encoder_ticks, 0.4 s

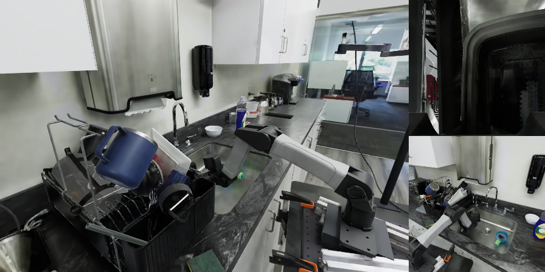R joints -7 165 96 52 -66 75, 531 111 137, 49 86 -12, -8 -10 -99, 38. Camera 97 573 620, 53 -77 -35, -82 -57 -1
1971,3923,3137,2636,1297,2901,38

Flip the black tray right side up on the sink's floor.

1961,3912,3160,2632,1324,2892,38
